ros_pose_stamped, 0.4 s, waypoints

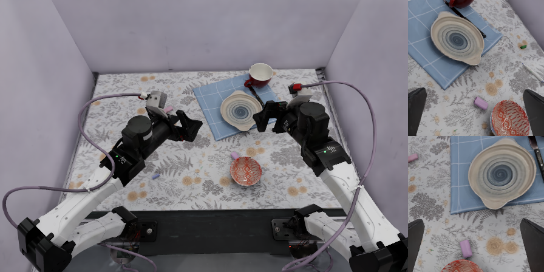R 303 -182 277, 89 34 -31, 27 -93 -26, 93. L 275 80 293, 80 -58 -15, -48 -77 41, 93. Camera -179 13 943, 52 2 -86, -1 -100 -3
right_pose: {position: {x: 0.3031, y: -0.1819, z: 0.2769}, orientation: {x: -0.808, y: -0.040, z: -0.558, w: 0.186}}
right_gripper: {position: 0.0927}
left_pose: {position: {x: 0.2751, y: 0.0802, z: 0.2933}, orientation: {x: 0.755, y: -0.072, z: 0.563, w: 0.328}}
left_gripper: {position: 0.0930}

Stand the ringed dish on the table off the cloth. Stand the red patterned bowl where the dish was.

right_pose: {position: {x: 0.3227, y: -0.1905, z: 0.2527}, orientation: {x: -0.830, y: -0.014, z: -0.516, w: 0.213}}
right_gripper: {position: 0.0406}
left_pose: {position: {x: 0.2685, y: 0.0625, z: 0.2692}, orientation: {x: 0.780, y: -0.070, z: 0.539, w: 0.311}}
left_gripper: {position: 0.0409}
